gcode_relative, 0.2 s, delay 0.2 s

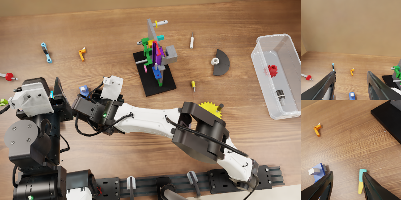R 315 172 98, 79 3 -62, -20 -93 -30, 41. L 228 271 363, 98 10 -14, 10 -100 1, 43. Camera -41 47 891, 37 -2 -93, -8 -100 -1

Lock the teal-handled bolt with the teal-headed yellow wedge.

T1 G91 G1 X-6.6 Y4.0 Z-13.9 A-4.0 B-0.1 C-1.1 S41.7
T2 G91 G1 X0.0 Y0.0 Z0.0 A0.0 B0.0 C0.0 S43.9
